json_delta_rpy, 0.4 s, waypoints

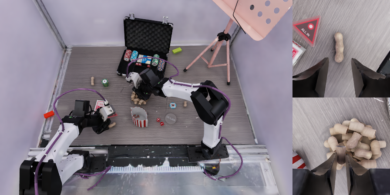R 339 8 63, 35 56 -75, 84 -54 -1, 16. L 190 197 62, 27 -60 -76, -91 -42 2, 40. Camera -154 18 955, 47 -4 -88, -10 -99 0

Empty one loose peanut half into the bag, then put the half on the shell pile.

{"right": {"position": {"x": 0.8, "y": 0.9, "z": 1.9}, "rotation": {"roll": 0.1, "pitch": -0.1, "yaw": 0.0}, "grip": 0.15}, "left": {"position": {"x": 1.6, "y": -0.1, "z": -16.0}, "grip": 0.32}}
